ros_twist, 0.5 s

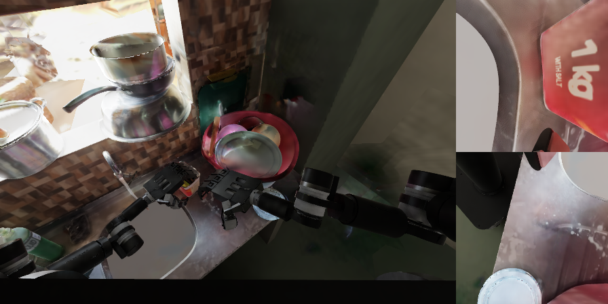R 412 14 183, -35 77 -54, 83 -1 -55, 112, tips -37 85 167, 53 202 220, 53 231 197, 53 250 165. L 580 203 41, -12 -94 -32, -97 4 25, 66, tips -24 -97 158, -17 -165 176, -24 -188 152, -24 -205 123. Base. Camera 113 -1 862, 66 1 -75, 1 -100 -1

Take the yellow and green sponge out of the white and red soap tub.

right_twist: {linear: {x: 0.000, y: 0.000, z: 0.000}, angular: {x: 0.00, y: 0.00, z: 0.00}}
right_gripper: {position: 0.112}
right_thumb: {thumb_x: 0.000, thumb_y: 0.000, thumb_z: 0.000}
right_index: {index_x: 0.000, index_y: 0.000, index_z: 0.000}
right_middle: {middle_x: 0.000, middle_y: 0.000, middle_z: 0.000}
right_ring: {ring_x: 0.000, ring_y: 0.000, ring_z: 0.000}
left_twist: {linear: {x: 0.015, y: -0.016, z: -0.005}, angular: {x: -0.09, y: -0.10, z: -0.02}}
left_gripper: {position: 0.056}
left_thumb: {thumb_x: 0.000, thumb_y: 0.000, thumb_z: 0.000}
left_index: {index_x: -0.014, index_y: 0.021, index_z: -0.016}
left_middle: {middle_x: -0.014, middle_y: 0.022, middle_z: -0.015}
left_ring: {ring_x: -0.012, ring_y: 0.020, ring_z: -0.013}
cmd_vel: {linear: {x: 0.000, y: 0.000}, angular: {z: 0.000}}
